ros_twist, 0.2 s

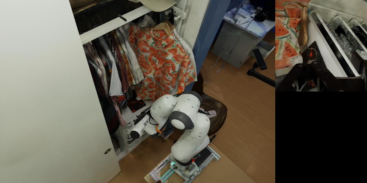R 422 -8 76, 42 -65 -64, -51 42 -75, 59. Camera -71 483 1409, 45 -37 -81, -64 -77 0

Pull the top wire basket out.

twist: {linear: {x: 0.012, y: 0.010, z: -0.095}, angular: {x: -0.15, y: -0.16, z: 0.27}}
gripper: {position: 0.058}
